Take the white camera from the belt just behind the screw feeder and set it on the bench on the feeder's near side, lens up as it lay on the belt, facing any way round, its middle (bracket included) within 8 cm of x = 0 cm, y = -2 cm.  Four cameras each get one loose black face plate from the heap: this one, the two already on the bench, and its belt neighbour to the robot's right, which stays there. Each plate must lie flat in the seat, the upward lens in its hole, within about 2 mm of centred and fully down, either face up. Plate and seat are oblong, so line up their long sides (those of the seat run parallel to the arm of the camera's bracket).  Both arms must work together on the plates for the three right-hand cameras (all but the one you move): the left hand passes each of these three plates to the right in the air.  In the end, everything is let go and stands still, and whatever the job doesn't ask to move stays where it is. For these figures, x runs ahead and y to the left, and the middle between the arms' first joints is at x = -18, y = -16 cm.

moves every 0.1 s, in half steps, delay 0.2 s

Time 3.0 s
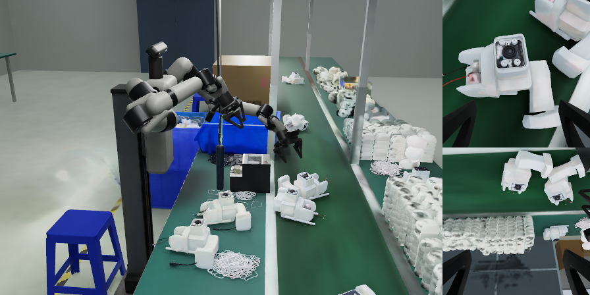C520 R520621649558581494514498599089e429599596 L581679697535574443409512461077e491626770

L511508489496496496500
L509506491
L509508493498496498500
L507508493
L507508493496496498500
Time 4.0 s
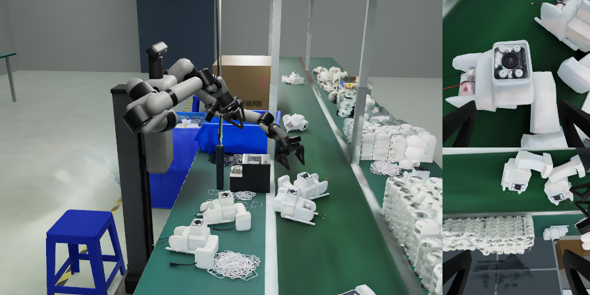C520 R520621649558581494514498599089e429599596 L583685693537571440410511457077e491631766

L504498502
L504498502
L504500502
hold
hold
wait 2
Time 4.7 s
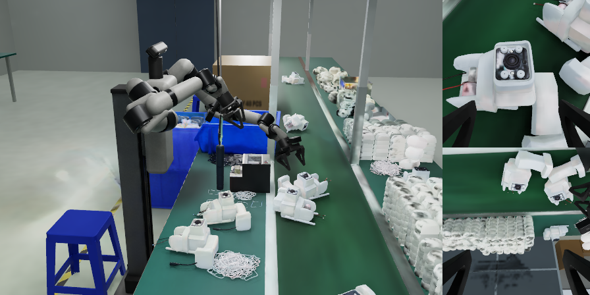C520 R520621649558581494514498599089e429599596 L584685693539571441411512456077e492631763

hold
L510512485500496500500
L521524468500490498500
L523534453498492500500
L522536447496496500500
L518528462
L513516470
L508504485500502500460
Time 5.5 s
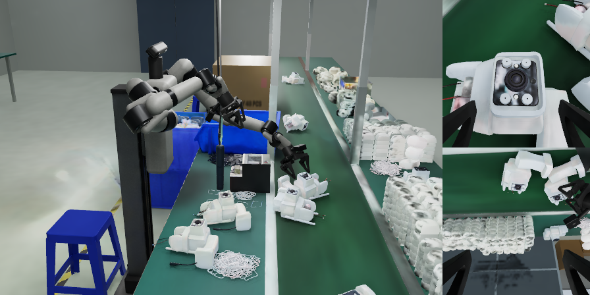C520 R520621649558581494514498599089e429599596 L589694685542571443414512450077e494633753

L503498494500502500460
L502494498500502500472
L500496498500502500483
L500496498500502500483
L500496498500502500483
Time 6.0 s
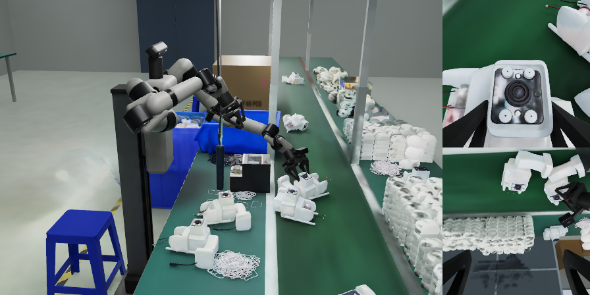C520 R520621649558581494514498599089e429599596 L591695684543570443414512450053e495633749

L500480498
L502464498
L506446495
L508438497
L506450497
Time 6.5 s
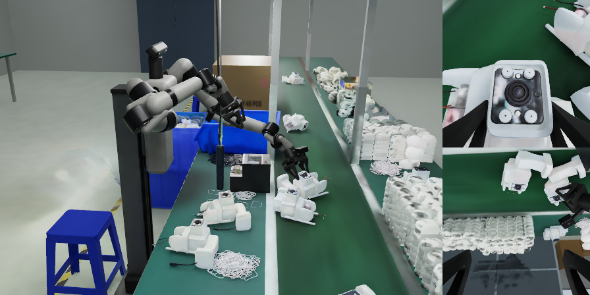C520 R520621649558581494514498599089e429599596 L590691684542571443414511451053e495632750

L504466498
L502482498
L500488496
L499488494
L501488494
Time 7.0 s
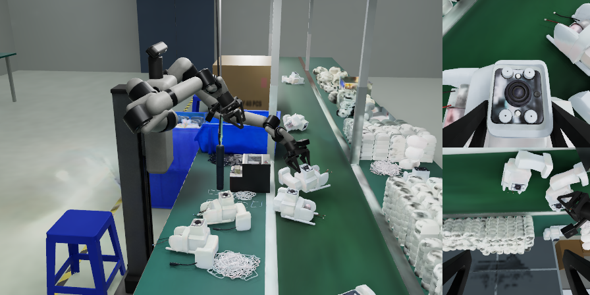C520 R520621649558581494514498599089e429599596 L591685684542571443414512451053e496630752

L502490496
L502490496
L502492496
L502494498
hold
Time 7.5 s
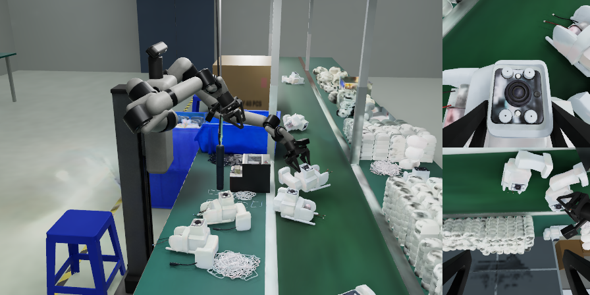C520 R520621649558581494514498599089e429599596 L591684683542570443414512451053e496630753

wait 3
L500468500
L500438500
L506400499
L508384503
L499380508500502498490
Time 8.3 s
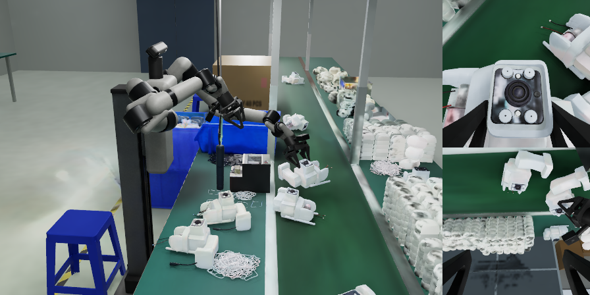C520 R520621649558581494514498599089e429599596 L590674683542571443414512451053e497626756

L491380513500504498490
L469420528500512500490
L454460539500516500490
L443490549500518502490
L466504534502510502490
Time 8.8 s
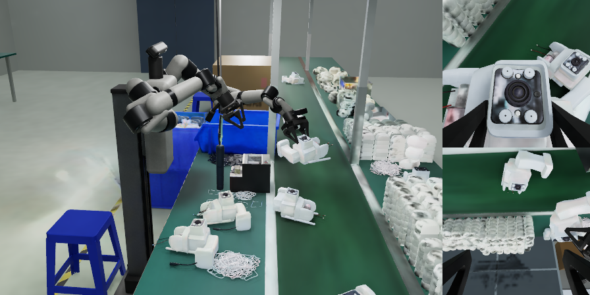C520 R520621649558581494514498599089e429599596 L584648684537569438409512460053e497618764

L459512531502512502490
L445508530500518502490
L434508538500522502490
L462514538502512502490
L458512535500512502490
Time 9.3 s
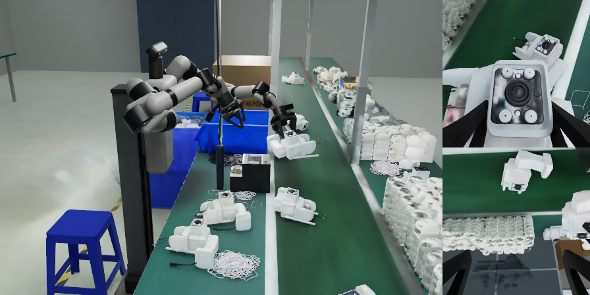C520 R520621649558581494514498599089e429599596 L570647691526570433404512475053e491615778

L443506530498518500490
L433504534500524502490
L466508538502512502490
L464506536500512500490
L447502532498518500490
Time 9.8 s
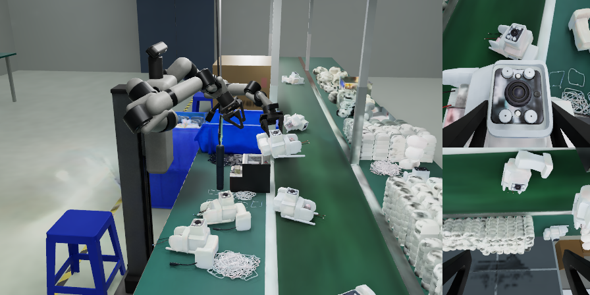C520 R520621649558581494514498599089e429599596 L557649699515571431401511490053e483612790

L434504538500522502490
L464508536502510502490
L461506532502512500490
L447504532500518500490
L434504538500522502490
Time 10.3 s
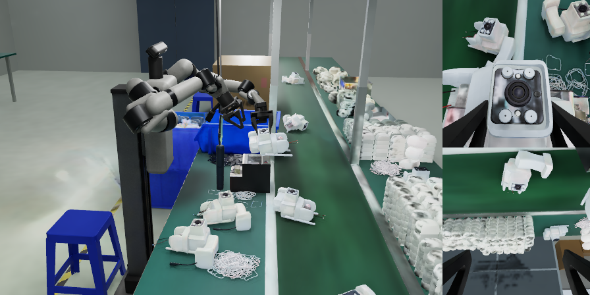C520 R520621649558581494514498599089e429599596 L545648705505570429401512505053e474606798

L464510536502510502490
L461506532502512502490
L447502532500518500490
L434502538500522502490
L462508534502512502490
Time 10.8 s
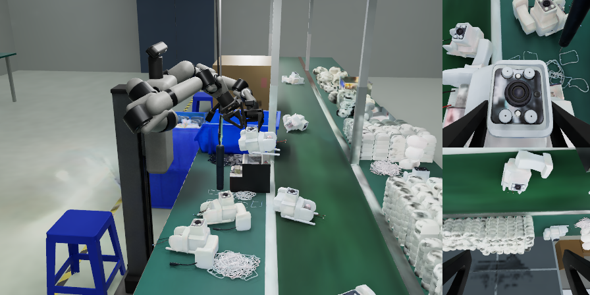C520 R520621649558581494514498599089e429599596 L530648711492569428403512522053e466597804

L461508530502512502490
L445504532500518500490
L432506538500522502490e466438500
L457510533502512504490
L463506532504514500490
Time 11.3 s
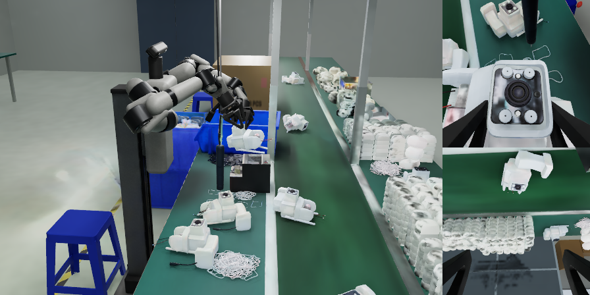C520 R520621649558581494514498599089e429599596 L515648718480568430408511538053e459586806

L458500537501518494490
L438510543504522500490
L455512531504514504490
L457518527502514502490
L443524532500518500490
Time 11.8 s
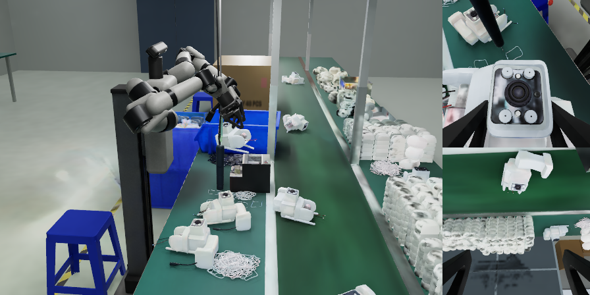C520 R520621649558581494514498599089e429599596 L504648725470569435415512551053e453576805

L430530538502520504490
L455522527502512504490
L460530521502512502490
L454546521500516500490
L442558524500516504490e496522502
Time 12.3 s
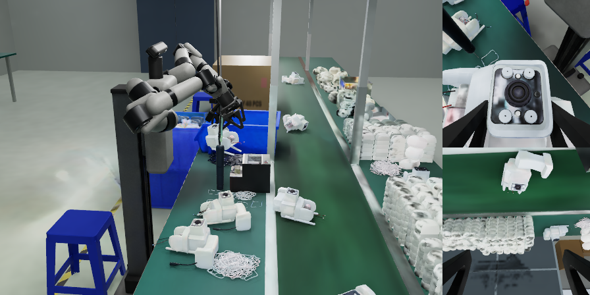C520 R520621649558581494514498599089e429599596 L492652730461570440424513564053e450573805

L466538518500508504490e494518503
L491540509502506496490
L498552498499506492490
L478576502500506502490
L480554502
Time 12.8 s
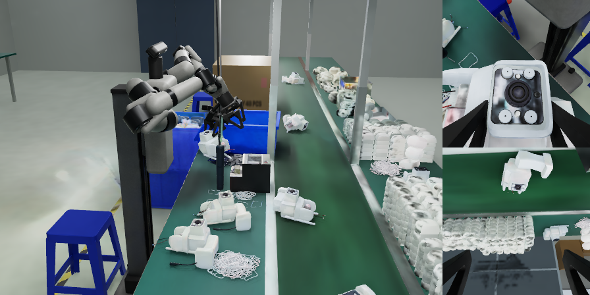C520 R520621649558581494514498599089e429599596 L483664734456571444430512571053e451577805

L489554495
L497566492
L493578493
L493558495
L496548496
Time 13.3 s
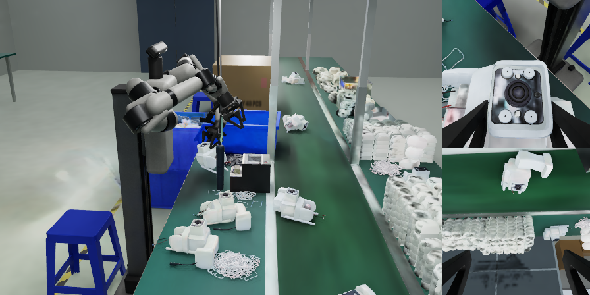C520 R520621649558581494514498599089e429599596 L480679733454570445431510572053e455588807

L500544496
L500544498
L500536498
L500530498
L502522500
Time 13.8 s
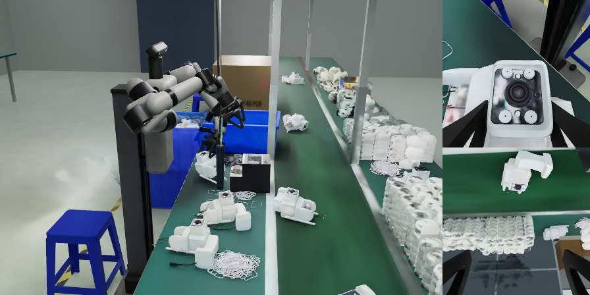C520 R520621649558581494514498599089e429599596 L479688732453569445431510572053e457596807

L502520502
L502520502
L500520502
L500520500
L502518500
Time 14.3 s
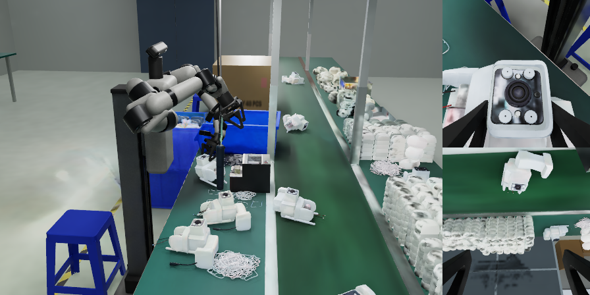C520 R520621649558581494514498599089e429599596 L479692732453569445431510572053e458599807

L502518500
L500516502
L500512504
L502510504
L502508502
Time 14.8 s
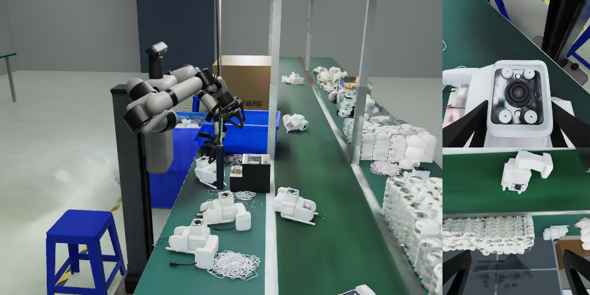C520 R520621649558581494514498599089e429599596 L479694732453569445431510572053e458601806

L502508502e506498495
L502508504
L500504504
L498504504
L498502502
L498502502
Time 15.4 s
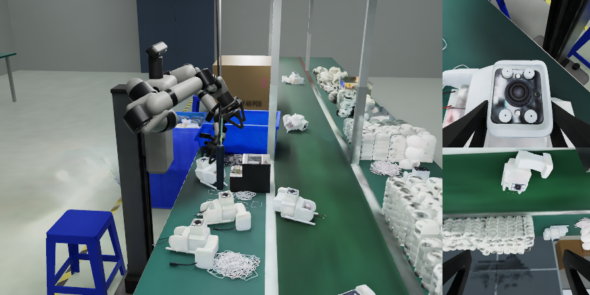C520 R520621649558581494514498599089e429599596 L479694731454569445431511571053e459601806

L498504502
hold
hold
hold
L500502502500500500528
L500502502500500500528
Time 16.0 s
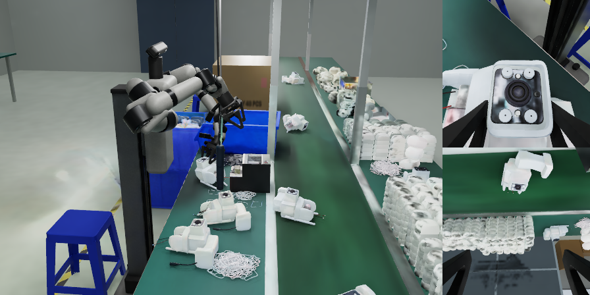C520 R520621649558581494514498599089e429599596 L479694731453569445431511571053e459601806

L500500500500500500522
L498496496
L498496496
L498498496
L500498496
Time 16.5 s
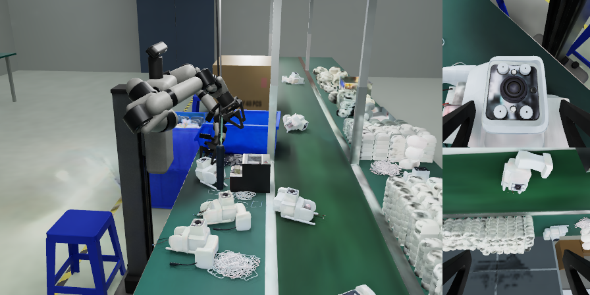C520 R520621649558581494514498599089e429599596 L479695732454570445431511571079e459600806

L512478515
L526458531
L549446557506498497477
L568444571511496493477
L572466569517494490488
L567488557521492488500
L557500546521490490500
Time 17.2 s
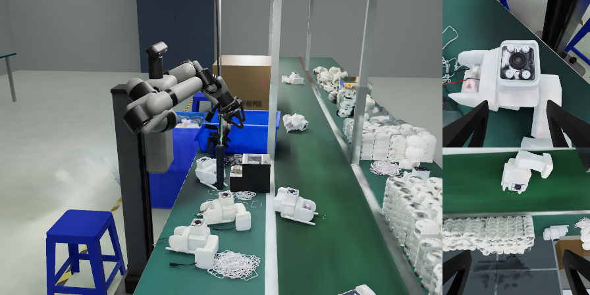C520 R520621649558581494514498599089e429599596 L491684743457574447430510571055e458593806

L557504546523490487500
L562508553525490485500
L558508548523492487500
L557506546523492487500
L562506548523492485500
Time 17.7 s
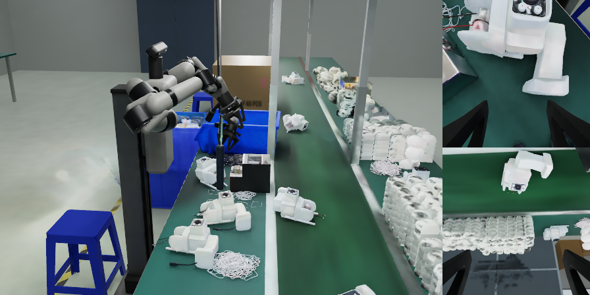C520 R520621649558581494514498599089e429599596 L504685753469586458425505566055e458589806

L557506542521492488500
L557508542521490488500
L561508544523490487500
L557506540521492488500
L552512536523492487500
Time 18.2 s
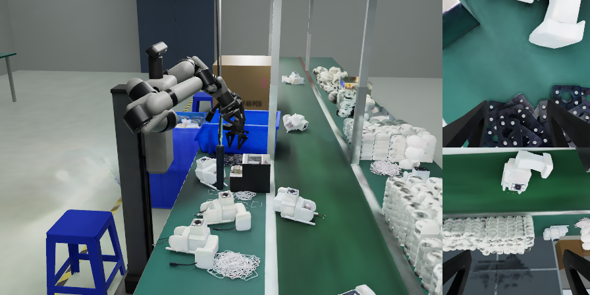C520 R520621649558581494514498599089e429599596 L518688764482595474420502560055e459590806

L548518535523492487500
L543518529519492488500
L528522519515494490500
L515528510513494492500
L506528503510494495500
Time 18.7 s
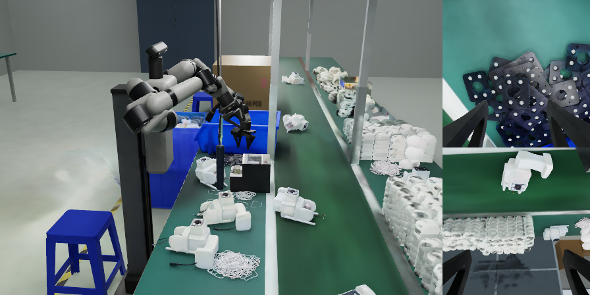C520 R520621649558581494514498599089e429599596 L529691772494599490416500555055e461593805

L500526498508496497500
L500522498506498497500
L498518498
L498516498504500498500
L498516500
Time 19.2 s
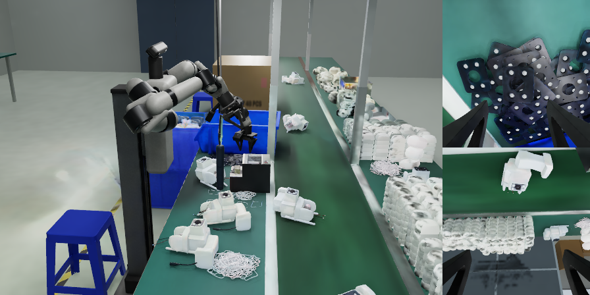C520 R520621649558581494514498599089e429599596 L530696774498600497415500552055e462595805

L496514496502498500500
L498514496502498500500
L498514498504498498500
L498510496
L496506496
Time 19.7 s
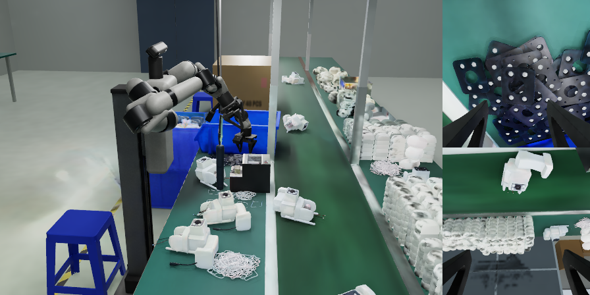C520 R520621649558581494514498599089e429599596 L531699774500600500414500551055e463597805

L498504498
L498504498
L498504498
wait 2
Re500500500
R502500498504502502500e500500500
R503502494509504505500e500502498
R505502489515506506500e500504498
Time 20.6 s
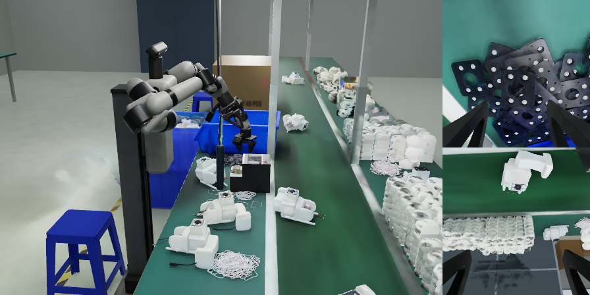C520 R520621649557582494514498599089e429600596 L530700773500600500414500551055e463597805

R507500489519508508500e498504496
R507500489525510509500e498506496
R509494487529512511500e498506496
R510494485534512512500e498508496
R515494486536514512500e500508496
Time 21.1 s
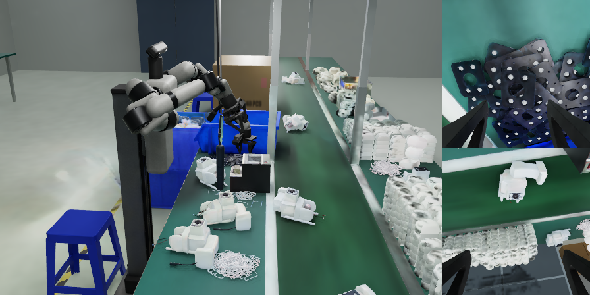C520 R521623646549587504522483596089e429601595 L530700773500600500414500551055e463597805

R515496486540514514500e500510496
R513496489542514514500e501514494
R515492488546514513500e501516494
R517488492548514515500e504518496
R521482492550516515500e508518497
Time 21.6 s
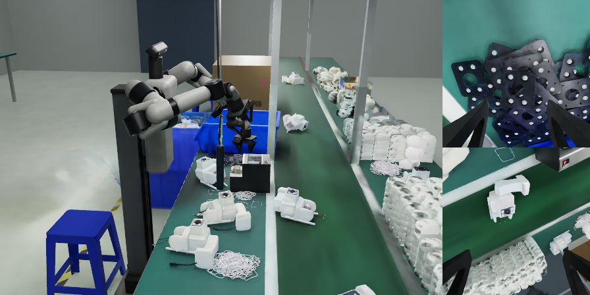C520 R523624643538588529537456582089e429603594 L530700773500600500414500551055e463597805

R522480496552514512500e508518499
R524482499554514514500e508518499
R524490501556512518500e512520501
R525488507556512518500e514520502
R527484509554512516500e516520502
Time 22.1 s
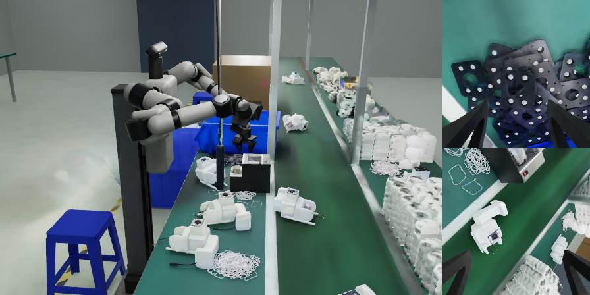C520 R528624643529572563555434550089e431608594 L530700773500600500414500551055e463597805

R526490513554508518500e519520504
R526496517555508522500e523520506
R527496523551506523500e525518507
R525496529549504523500e527516509
R526500533547504523500e527514509
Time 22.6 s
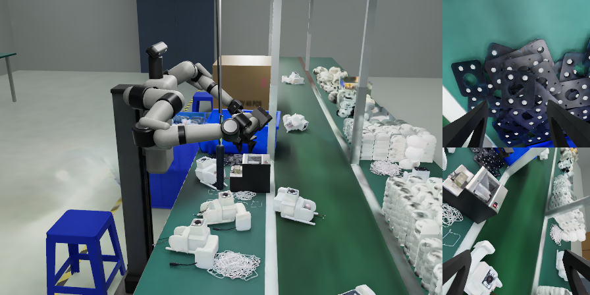C520 R534624647523541588572432513089e436613595 L530700773500600500414500551055e463597805

R524506538545502525500e527512511
R521510542541500526500e530510513
R519512546537500526500e530508513
R515512549533498527500e530506513
R512516551529498527500e528504513
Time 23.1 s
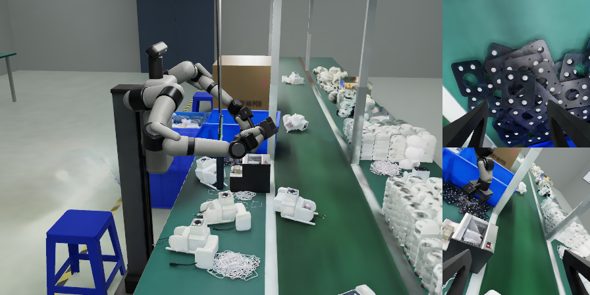C520 R538629657518510598587452489089e442616598 L530700773500600500414500551055e463597805

R508520551525496527500e528502513
R504522552521496528500e528500513
R502522550519496526500e526498513
R499522548517496522500e524498513
R497524545512496521500e522498514
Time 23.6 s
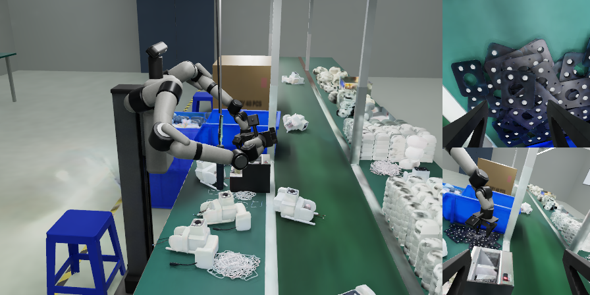C520 R538636671514493599596478485089e449616601 L530700773500600500414500551055e463597805

R494520541510496519500e519496512
R496518535508496517500e517496510
R497518528506496515500e515496508
R496514523503498512500e511496507
R498510516501500510500e506496503
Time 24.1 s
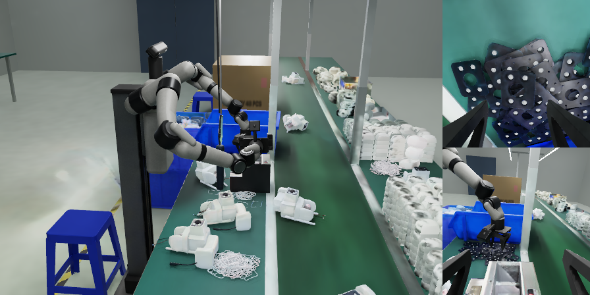C520 R535642681511487599599496488089e453616603 L530700773500600500414500551055e463597805

R501506508501500506500e504498502
Re502500502
hold
hold
hold
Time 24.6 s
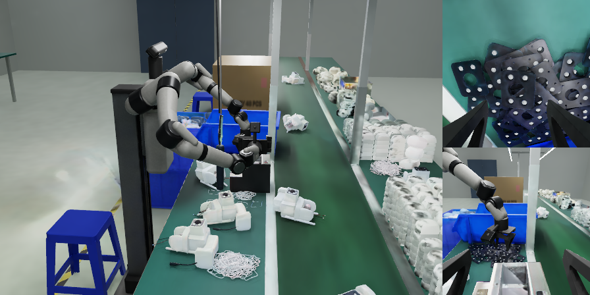C520 R535644683511487599599500489089e454615604 L530700773500600500414500551055e463598804

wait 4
L500508500506500503500
L500518500515500506500
L498532496521500512500
L500536498523498512500
L500524496515498508500
L498520496511500505500
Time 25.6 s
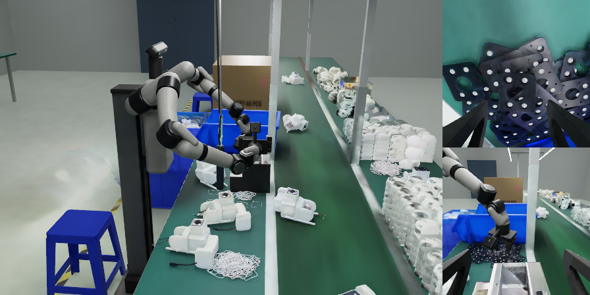C520 R535644683511487598599500489089e454615604 L531704774495599514414489550055e466603803

L498520504511498505500
L496522504511498505500
L496518500509500505500
L496510502504500504500
L499508506
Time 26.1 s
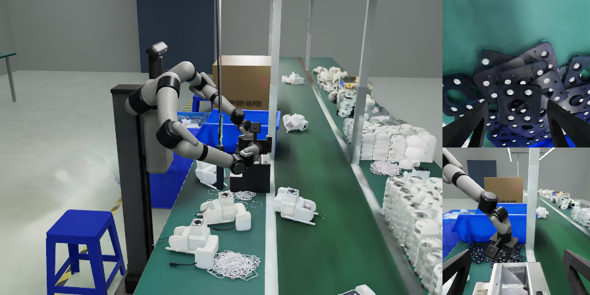C520 R535644683511487598599500489089e454615604 L531709773492597522414482548055e469609801

L497510508
L497512506
L498512504
L500512504
L500508504
